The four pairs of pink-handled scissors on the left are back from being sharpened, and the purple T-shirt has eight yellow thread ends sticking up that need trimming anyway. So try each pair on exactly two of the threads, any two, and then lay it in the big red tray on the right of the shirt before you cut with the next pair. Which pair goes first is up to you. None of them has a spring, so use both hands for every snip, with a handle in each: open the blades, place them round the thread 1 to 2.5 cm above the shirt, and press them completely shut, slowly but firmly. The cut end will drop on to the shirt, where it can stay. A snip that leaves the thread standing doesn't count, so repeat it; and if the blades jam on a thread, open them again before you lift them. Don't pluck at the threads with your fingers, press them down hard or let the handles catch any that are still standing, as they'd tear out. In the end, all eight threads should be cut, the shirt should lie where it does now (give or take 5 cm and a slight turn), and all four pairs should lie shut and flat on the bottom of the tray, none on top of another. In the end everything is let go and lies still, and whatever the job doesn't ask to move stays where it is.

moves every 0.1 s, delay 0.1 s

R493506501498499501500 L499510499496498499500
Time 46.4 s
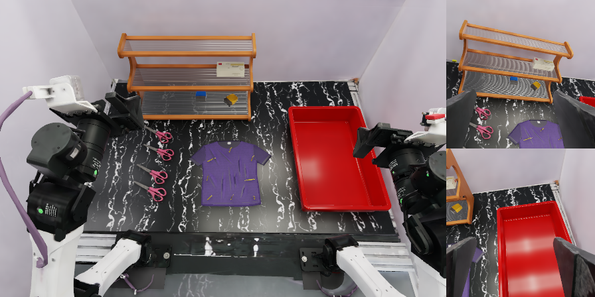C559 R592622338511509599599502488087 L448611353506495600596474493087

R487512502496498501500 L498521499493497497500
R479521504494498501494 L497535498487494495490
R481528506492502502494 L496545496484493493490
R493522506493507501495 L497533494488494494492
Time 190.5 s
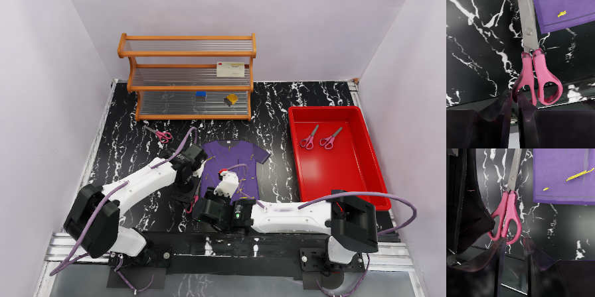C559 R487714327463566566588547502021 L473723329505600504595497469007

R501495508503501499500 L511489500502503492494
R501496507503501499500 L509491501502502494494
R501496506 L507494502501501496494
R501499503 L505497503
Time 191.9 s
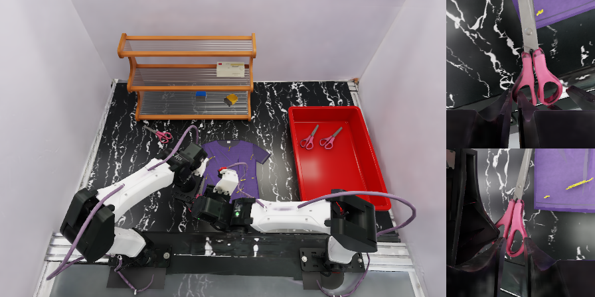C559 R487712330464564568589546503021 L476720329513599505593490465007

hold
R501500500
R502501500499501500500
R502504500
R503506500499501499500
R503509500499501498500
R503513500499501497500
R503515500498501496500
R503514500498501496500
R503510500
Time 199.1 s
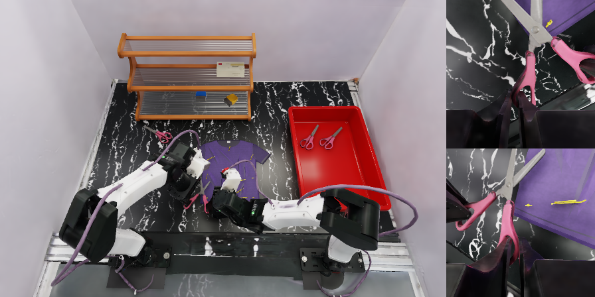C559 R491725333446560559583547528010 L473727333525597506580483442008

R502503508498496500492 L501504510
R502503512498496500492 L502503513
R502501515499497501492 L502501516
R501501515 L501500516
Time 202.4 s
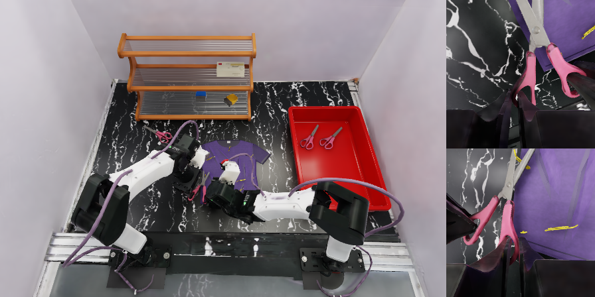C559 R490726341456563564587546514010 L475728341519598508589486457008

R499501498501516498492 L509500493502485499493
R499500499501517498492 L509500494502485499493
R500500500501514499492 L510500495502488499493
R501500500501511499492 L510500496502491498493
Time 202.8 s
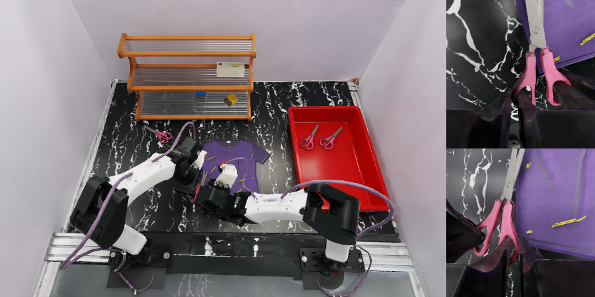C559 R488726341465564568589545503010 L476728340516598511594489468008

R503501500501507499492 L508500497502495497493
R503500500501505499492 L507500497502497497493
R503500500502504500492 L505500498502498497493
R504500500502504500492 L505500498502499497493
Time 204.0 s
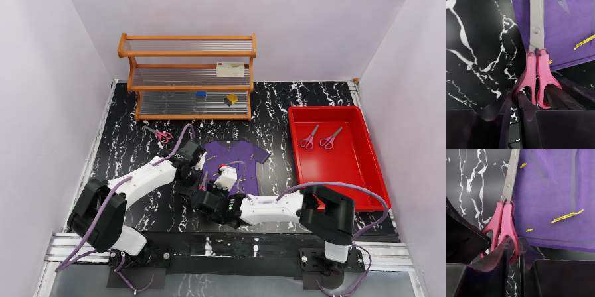C559 R488726340471564571590543498010 L477728339516598514596488473008

hold
R499499498 L499498498
R498497495500499500492 L497497495500501500493
R497494491500498500492 L495494491
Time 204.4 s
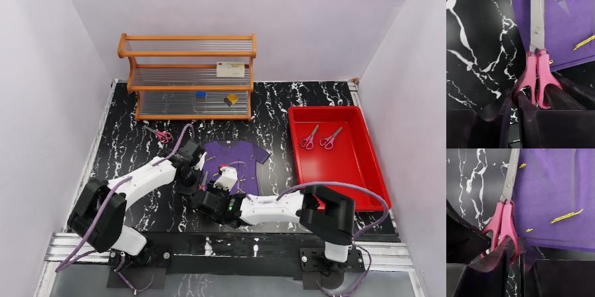C559 R488726340471564571590544497010 L477728339516598514596488473008

R496491488500497500492 L493491487500503500493
R498488490500494500492 L491488490499506501493
R500486493499491501492 L490486493498509501493
R504487502498487502492 L491486503496513502493
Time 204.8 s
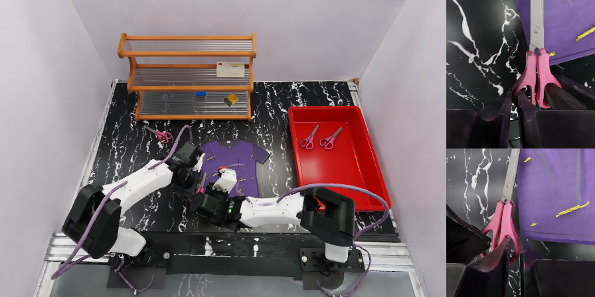C559 R487725338470563572589545498010 L476727337517597516595488473008

R506487509497483503492 L492486512495517503493
R508489519497480505492 L493487523493519503493
R510493525496478506492 L494491528492520504493
R508498523496478506492 L493496526490520505493
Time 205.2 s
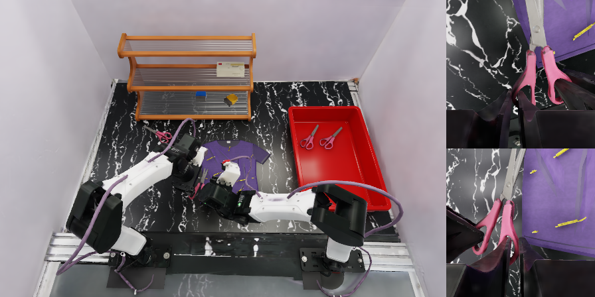C559 R489722343460562568586550504010 L476723342517598513592489462008

R505499521496478506492 L491497523490519506493
R503500516497480505492 L491498518490517506493
R501501513498481505492 L491499515490515506493
R500502510498483504492 L491500510490513506493
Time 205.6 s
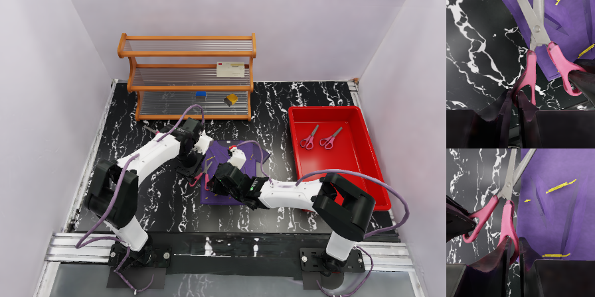C559 R493722352449561560582557511010 L476722353516599506586489451008

R498503508499484504492 L491501508490511505493
R496503504499486503492 L490502504491509505493
R495502502500487503492 L491501501492508505493
R495502498500489502492 L492501498493506504493
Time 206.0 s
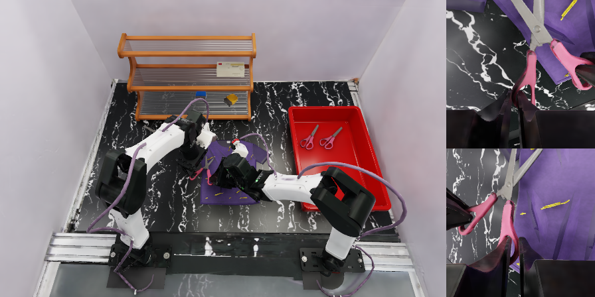C559 R494723357443560556578560515010 L476722358514599502583489446007

R495501496501490501492 L492501496494505503493
R495502496501491501492 L493503495494504503493
R496503496501491500492 L494504495495504503493
R496506497501491500492 L494506496495504503493
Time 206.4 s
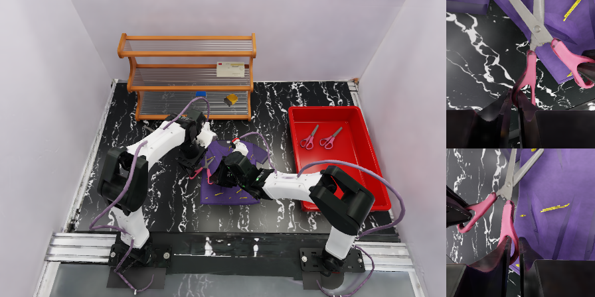C559 R494723357441560554577561516010 L476723359513599501583489445007

R497507497501492500492 L495507497495504503493
R498509498501492500492 L494509496494504503493
R499510498502492500492 L495511497495504503493
R499510498502493499492 L496510497495503502493
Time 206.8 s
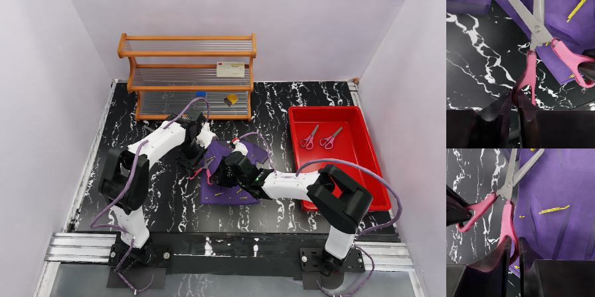C559 R494724358440560553576562517010 L475724359513599500582489444007

R499509498502493499492 L496510497495503502493
R499508497502493499492 L496509496495503502493
R499507497502493499492 L496509496495503502493
R499506496502493499492 L496507495495502502493
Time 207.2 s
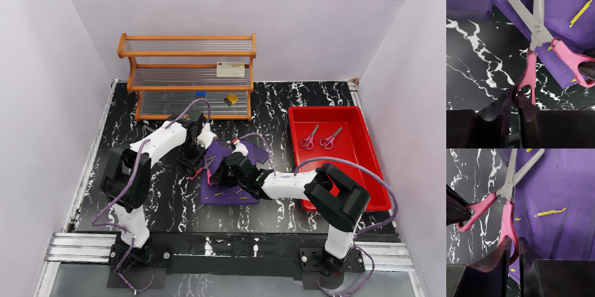C559 R494726358440559553576563517010 L475725360512599500582490444007

R498505496501493499492 L495506494495502502493
R498504496501492498492 L495505494495502502493
R498504496501492498492 L495505494495502502493
R498504496501493498492 L496505494495502502493
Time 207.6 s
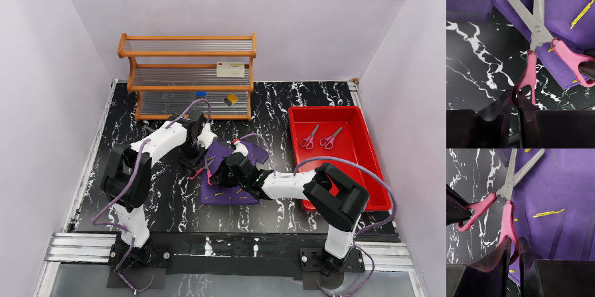C559 R494727358439559553576563517010 L475726360512599499582490443007

R498502496502493499492 L496503495496502501493
R498500497502495499492 L497501496497502501493
R498498498502496500492 L498499496
R498498498 L499499496
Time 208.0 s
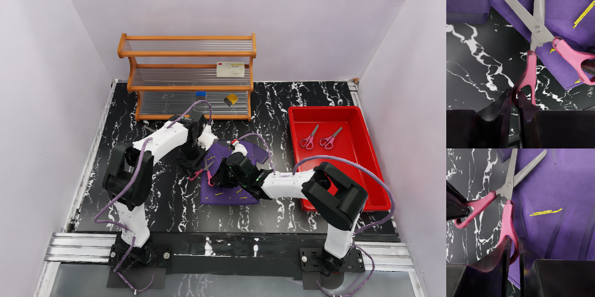C559 R494728358438560551576561520010 L475727359511599497581489442007

R498498499 L500499497
R499498500 L500499499
R499498501
R499498501
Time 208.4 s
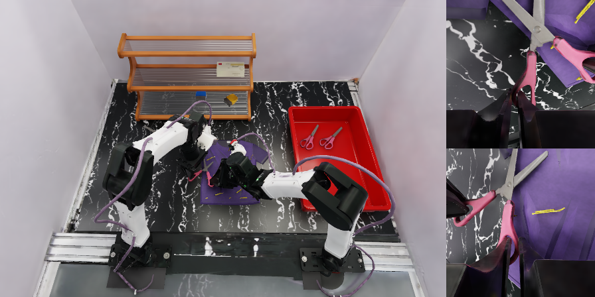C559 R494728357437560549576561523010 L475727359511599495580489442007

R499498501
R499498501
R500498501
R500498501
R500498502502500499492 L500499501502499499493
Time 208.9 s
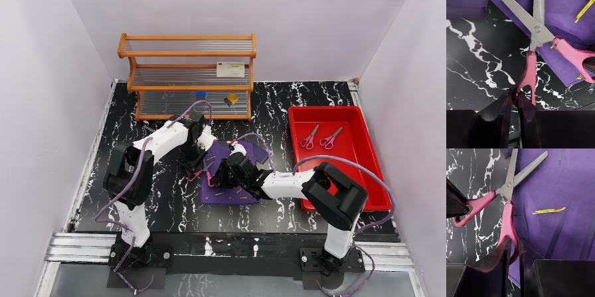C559 R494728357437560549576561523010 L474727358510599495580489442007

R500499502503499497492 L500500501503498498493
R500499503503500497492 L500500502503498498493
R501499505503500498492 L500500503503499498493
R500499507 L500499504503499498493
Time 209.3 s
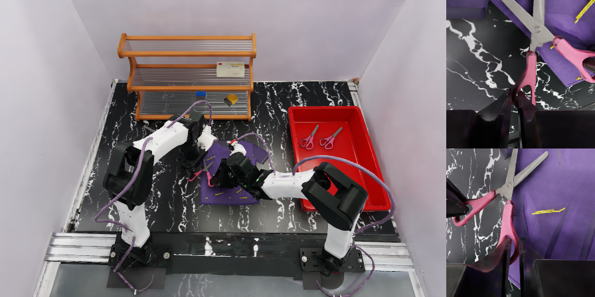C559 R494728357437560550576561524010 L475727359511599495580489442007

R499499509 L499499505503499498493
R498499510 L499499507503499498493
R498499511 L499499509503499498493
R498498512 L499499510503499498493
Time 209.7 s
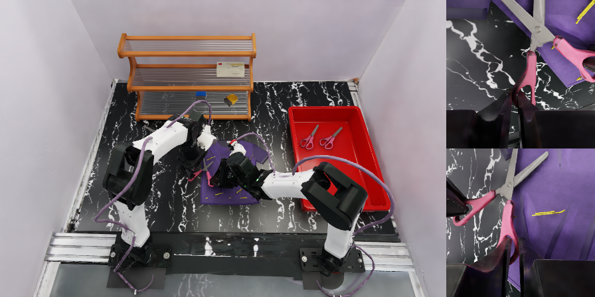C559 R493728358437559550576560525010 L474727359511599496581489442007

R498498512 L500499511503499498493
R500498513 L502499512
R502499513 L504499513
R502498511501503495492 L506501510504497497493
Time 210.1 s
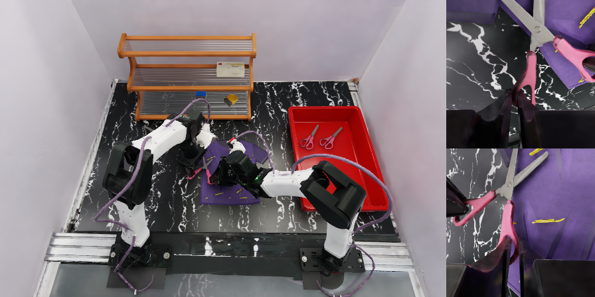C559 R493728360437558551576560526010 L474727361511599497581489443007

R501498509502504492492 L506502507506494494493
R498498505504506490492 L505504502508492492493
R497499504505507488492 L503505497509491491493
R495496503505507491492 L501501498509492493493
